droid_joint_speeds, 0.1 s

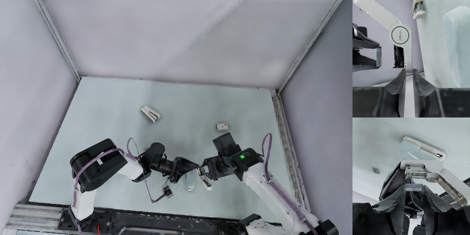R joints 30 69 53 -57 -2 101, 204 -141 139, 25 18 -95, -90 -31 -30, 24. L joints -47 116 40 55 53 114, 225 -101 95, -19 -96 -20, 17 17 -97, 8. Camera -84 -28 938, 54 2 -84, 7 -100 2

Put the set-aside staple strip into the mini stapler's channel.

[0.02, -0.03, -0.03, 0.02, 0.00, 0.02, 1.00, 0.00, 0.00, 0.00, 0.00, 0.00, 0.00, 1.00]
